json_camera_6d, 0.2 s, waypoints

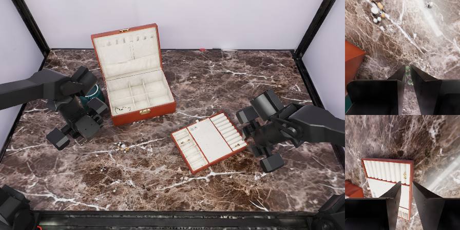R 229 86 735, -23 29 93, 39 90 -19, 19. L -281 62 767, 0 57 82, -63 64 -44, 7. Camera 721, 0 -58 -82
{"right": {"position": [0.229, 0.086, 0.735], "rotation": [0.891, -0.324, 0.319, 0.393, 0.900, -0.185], "gripper": 0.019}, "left": {"position": [-0.281, 0.062, 0.767], "rotation": [0.779, 0.513, -0.361, -0.627, 0.640, -0.444], "gripper": 0.007}}

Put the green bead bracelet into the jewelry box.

{"right": {"position": [0.228, 0.086, 0.735], "rotation": [0.892, -0.321, 0.318, 0.391, 0.901, -0.188], "gripper": 0.019}, "left": {"position": [-0.191, -0.034, 0.786], "rotation": [0.924, 0.286, -0.255, -0.364, 0.864, -0.349], "gripper": 0.002}}
